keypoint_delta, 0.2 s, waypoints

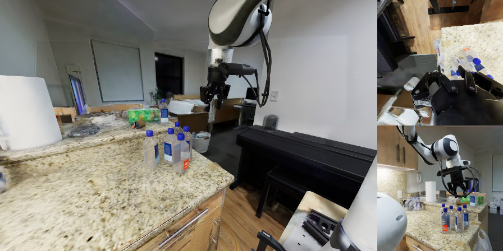R 109 79 520, 1 98 21, -86 11 -50, 60. Camera 363, 0 29 96, 100 -2 0

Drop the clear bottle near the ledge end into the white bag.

R420515580510508468493500480
